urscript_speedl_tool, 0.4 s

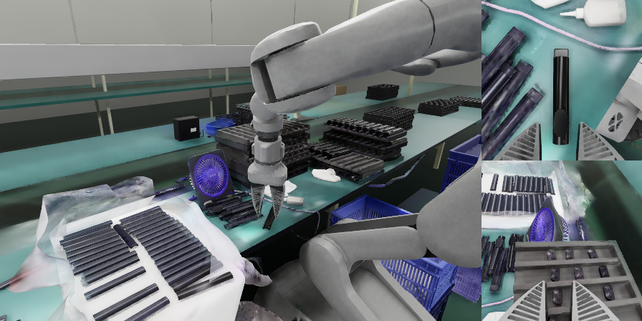R 59 263 1032, -65 71 -29, -53 -14 84, 28. L 79 448 745, 4 99 13, 95 0 -30, 41. Camera 490, 0 36 93, 100 0 0

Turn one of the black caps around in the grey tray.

speedl(in_tool([-0.018, -0.002, 0.019, 0.00, 0.01, -0.01]), a=5) # right
rq_move(206) # right
speedl(in_tool([0.002, -0.001, 0.000, 0.01, 0.00, 0.00]), a=5) # left
rq_move(168) # left
